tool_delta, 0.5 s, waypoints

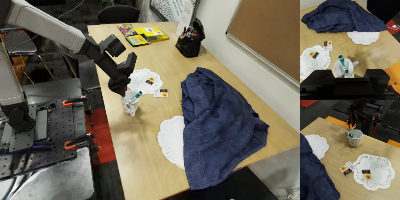R -74 506 523, 62 78 -2, -9 5 -99, 33. Camera 650, 6 72 69, 100 -9 0

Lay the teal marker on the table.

R522475506514532482501
